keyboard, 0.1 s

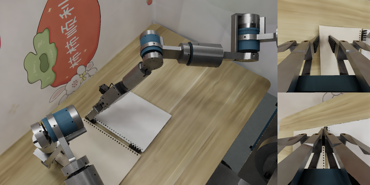R -169 913 600, -59 81 2, 55 38 74, 0. L -266 923 447, -14 94 31, 59 -18 79, 30. Camera 953, 0 79 61, 100 0 0

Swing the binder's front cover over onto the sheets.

L> r8 i2 l1
